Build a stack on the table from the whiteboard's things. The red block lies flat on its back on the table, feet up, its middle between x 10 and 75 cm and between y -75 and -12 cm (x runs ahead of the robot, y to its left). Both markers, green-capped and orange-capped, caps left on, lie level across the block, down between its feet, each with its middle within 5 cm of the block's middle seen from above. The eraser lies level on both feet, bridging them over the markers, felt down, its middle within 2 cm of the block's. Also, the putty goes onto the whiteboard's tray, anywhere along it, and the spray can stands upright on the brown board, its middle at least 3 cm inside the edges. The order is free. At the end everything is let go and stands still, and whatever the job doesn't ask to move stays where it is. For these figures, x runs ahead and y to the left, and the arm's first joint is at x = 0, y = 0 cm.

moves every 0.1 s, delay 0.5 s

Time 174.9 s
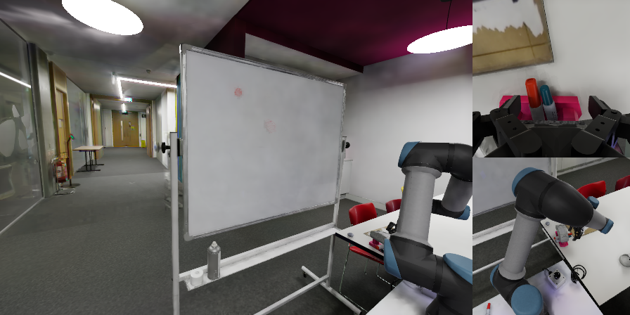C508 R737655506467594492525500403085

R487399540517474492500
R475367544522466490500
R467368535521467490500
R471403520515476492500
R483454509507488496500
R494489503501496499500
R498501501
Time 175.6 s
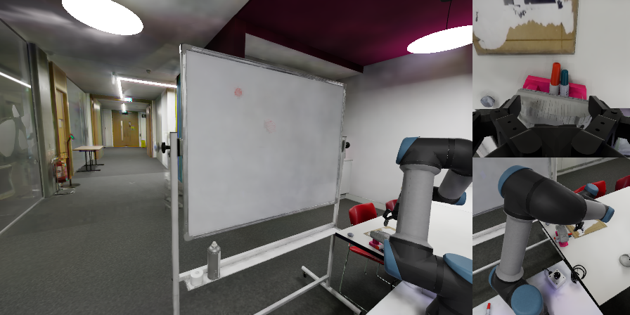C508 R733626517475597501550513414085

R498501501
R498502501
R498502501
R499502500
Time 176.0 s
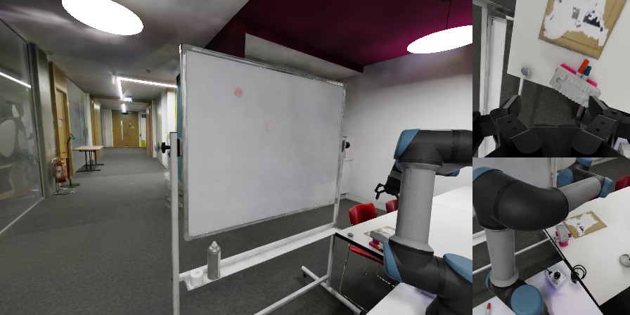C508 R726601522481598509568520429085

hold
hold
R499503502
R498509506502497499500
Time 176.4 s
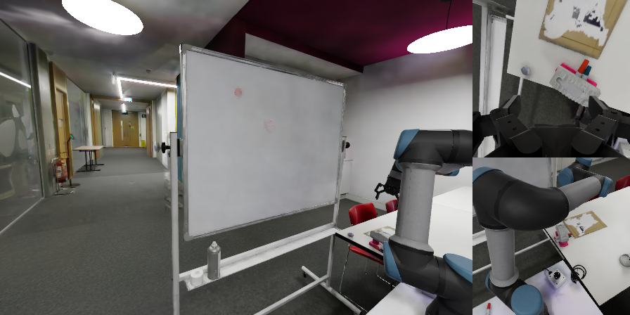C508 R726601522481598508568519429085

R496519513505493498500
R494528519507488496500
R490536524509485495500
R486542526510482494500
R482546526511480493500
R478548526512479492500
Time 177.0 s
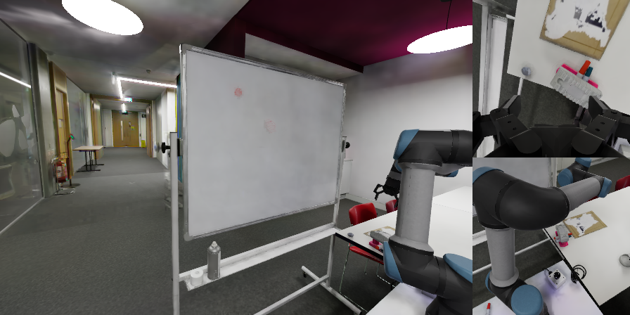C508 R725604524482598510571520432085

R474548524512478491500
R471547520513477490500
R468545516512477490500
R467541512512478490500
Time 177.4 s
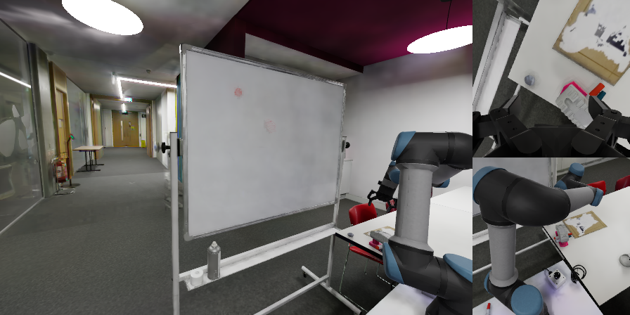C508 R720620534486597520587522455085

R467537509511479491500
R469531505511481491500
R471526502509483492500
R475520499507486493500
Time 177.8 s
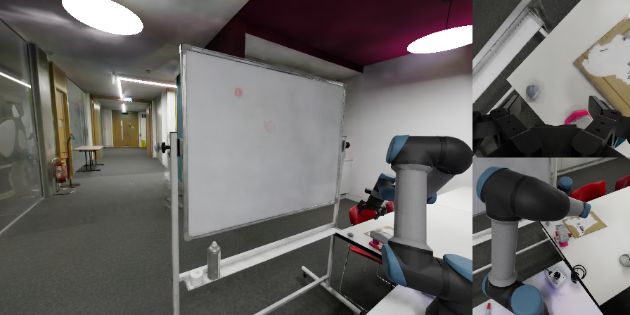C508 R711635541490594532597516481085

R481515498505490495500
R489509498504494497500
R495504499502498499500
R498502499
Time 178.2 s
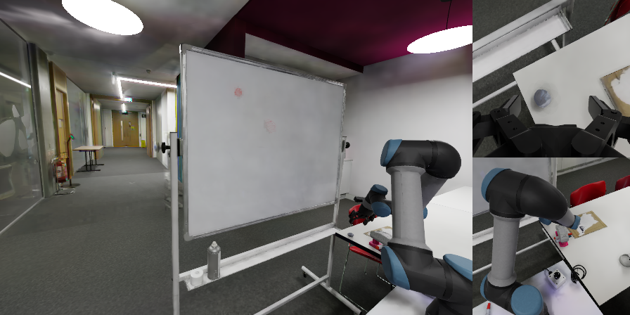C508 R699647544492590542600505508085

hold
hold
hold
hold
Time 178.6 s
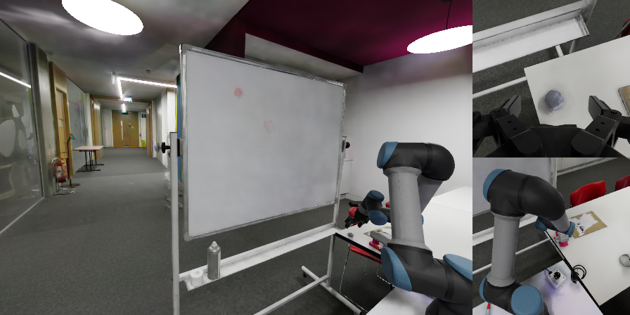C508 R695651543492588547599500517085

R500513503
R500536507
R500546508
R500530504
R501508501
R501499501
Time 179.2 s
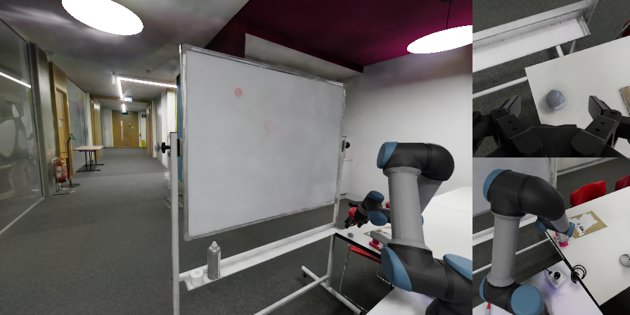C508 R694652543492588547599500517085

hold
R501498501
R501498501
hold
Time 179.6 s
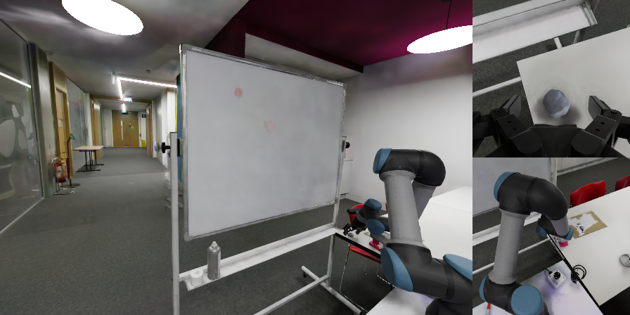C508 R694663545492588546599500517085

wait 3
R500499500500500500460
R500499500500500500460
R500499500500500500460
R500499500500500500460
R500499500500500500460
R500500500500500500460
R500500500500500500473
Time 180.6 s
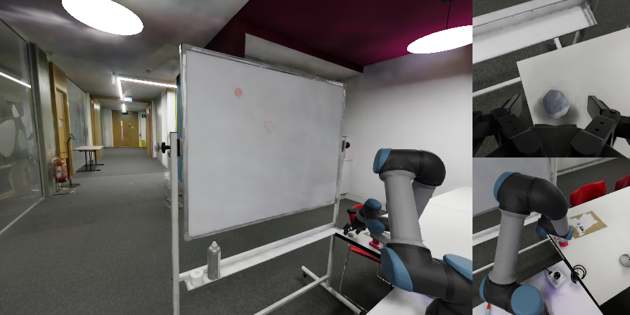C508 R694663545492588546599500517067

R500499500500500500474
R500494500500500500474
R500488500
R500484500
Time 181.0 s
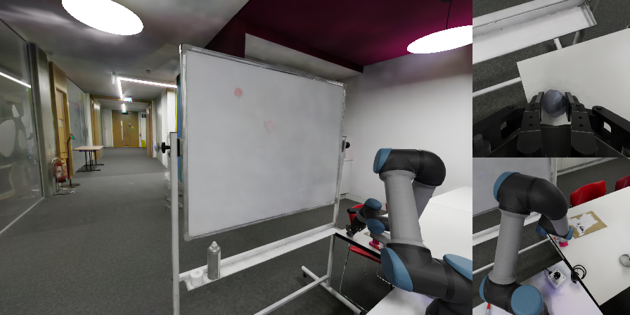C508 R694663545492588546599500517026

R500483500
R500485500
R500490500
R500496500
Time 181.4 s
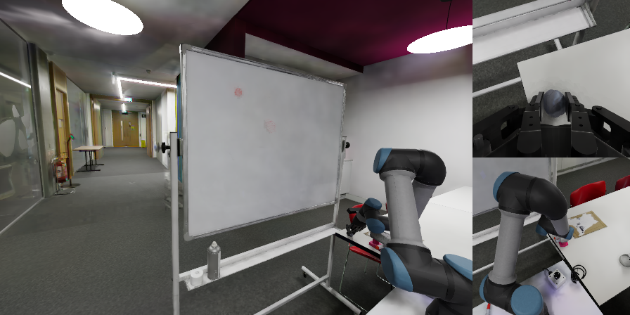C508 R694661545492588546599500517026

hold
hold
hold
R492501502500499500490
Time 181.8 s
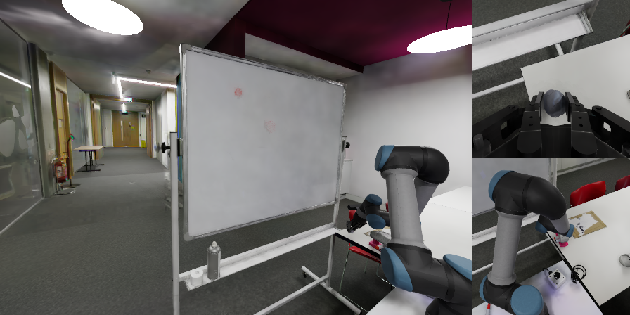C508 R694656545492588546599500517026

R471504506500497500490
R439508510499494500490
R407514512499492500490
R381518508499490500490
R362521500499489500490
R351523487499488500490
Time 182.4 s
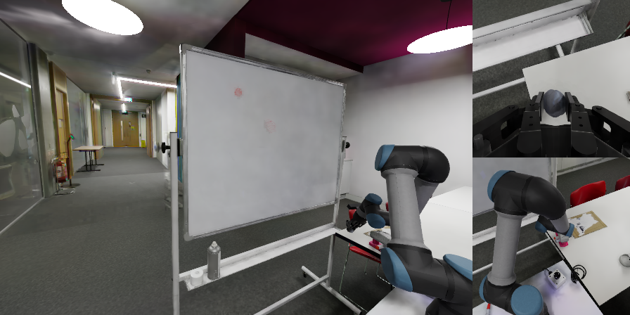C508 R691656546491588546598500518026

R348524475499488500490
R354523463500488500490
R367521456500489500490
R388519453501491500490
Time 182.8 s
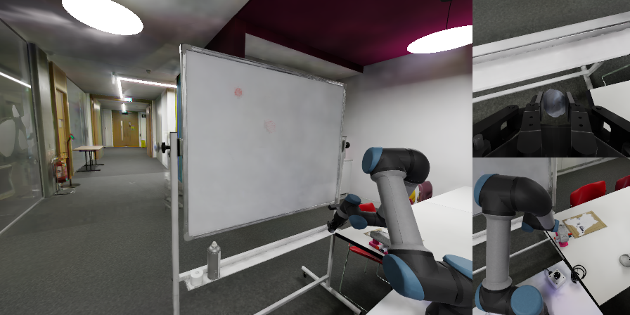C508 R651660549486589544596500530026

R415516458500493500490
R448512471500495500490
R478507486
R495505496
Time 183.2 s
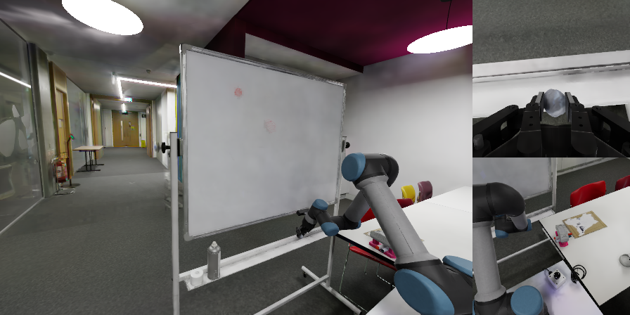C508 R598667537480588542590500544026

R500504499
R500504499
R500504498
R500504498
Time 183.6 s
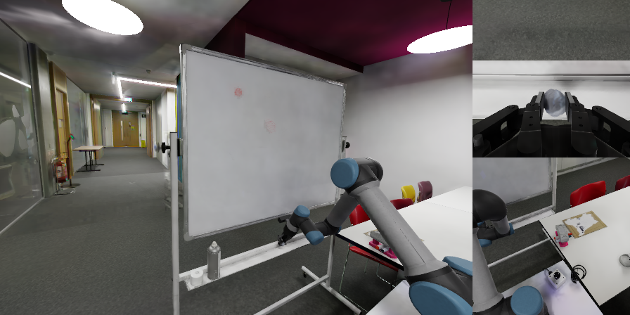C508 R575671525476588541587500550026

R500503499
R500502499
hold
hold
hold
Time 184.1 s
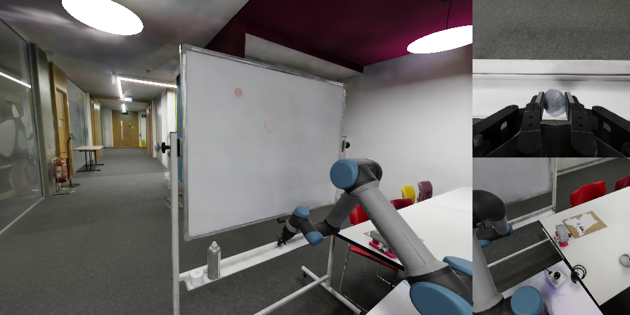C508 R575671525476588541587500550026

R499508502
R497523506
R496529507
R497519504
R499506501
hold
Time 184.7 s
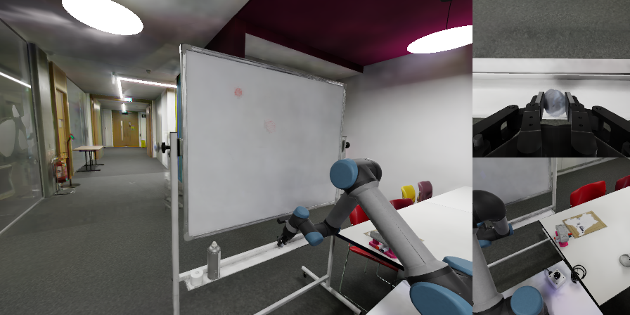C508 R575672525477588541587500550026

hold
hold
hold
R499499501500501500540
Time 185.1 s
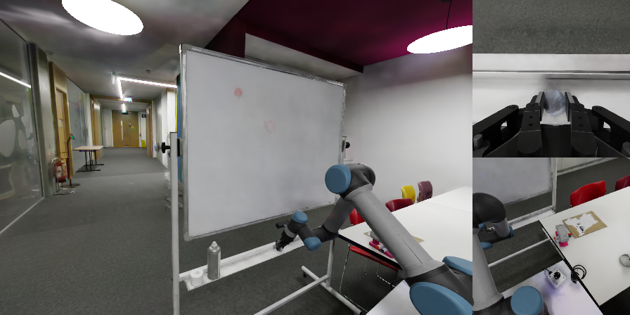C508 R574680526477588540587500550026

R499499501500501500540
R501494498500500500540
R504489494500500500540
R505485492500500500537
R505485492500500500525
R504486494500500500513
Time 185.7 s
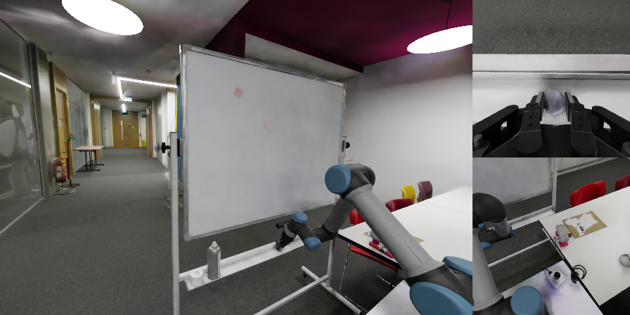C508 R574680527477588541587500549036

R503490497
R502494500
R501497501
R501497501
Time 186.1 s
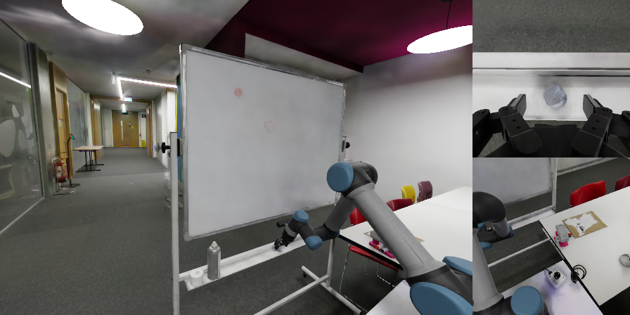C508 R575676523477589540587500550084

R501498501
hold
hold
hold
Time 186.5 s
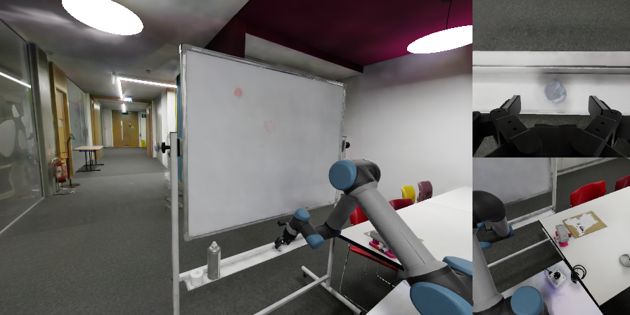C508 R576674523477589540587500550085

hold
R487497497502498501500
R451490490507491505500
R402479474513483510500
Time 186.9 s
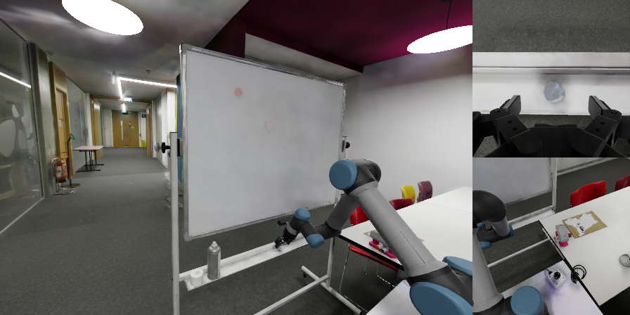C508 R576674523477588540587500549085

R361469450518475515500
R401479459512483511500
R396476442512480512500
R386471421513477515500
R401475428512480513500
R419478425510482512500
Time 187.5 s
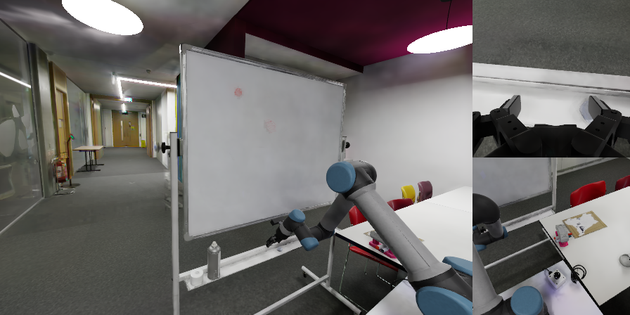C508 R541665512457577547575501567085

R432480426508484511500
R433481423508483511500
R471494462503492505500
R493502489
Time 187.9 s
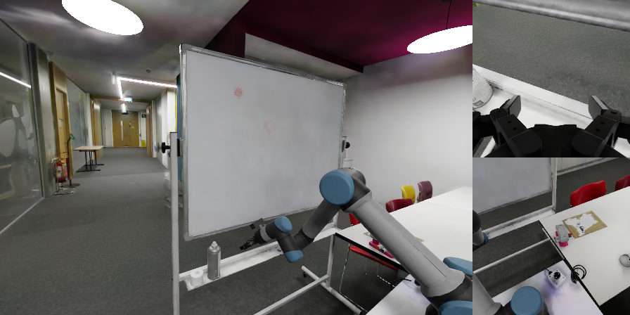C508 R508655490435562544557501582085

R499504498
R499504498
R499504498
R499504498
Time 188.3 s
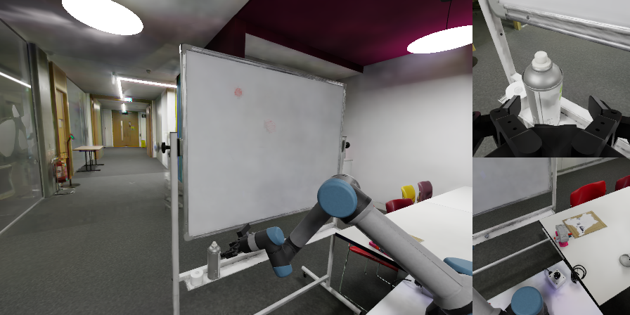C508 R489648468422550537543500590085

R499502499
hold
hold
hold
hold
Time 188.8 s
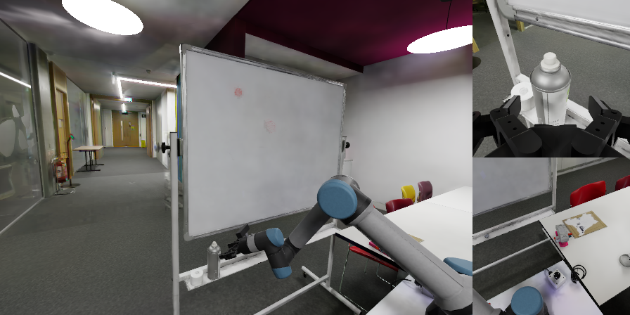C508 R489649468422550537543500590085

hold
R491506503
R472517512
R455527518
R459526516
R479515507
R495505502
hold
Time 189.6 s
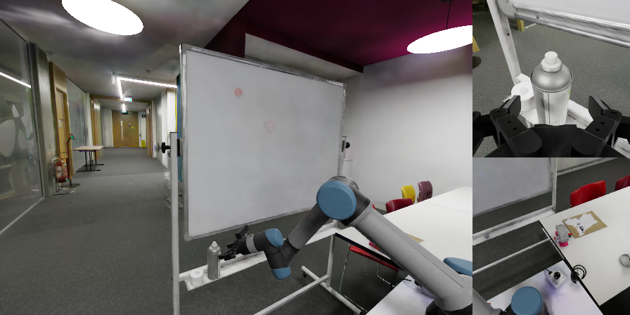C508 R485651469422550537542500591085

hold
hold
hold
R501499500500501500460
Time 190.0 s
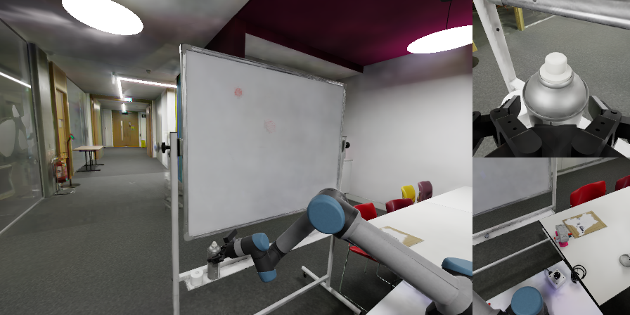C508 R475658473422550537542500591085

R501499500500501500460
R500498500500500500460
R500497500500500500460
R500491500500500500460
R500485501500500500460
R500486501500500501460
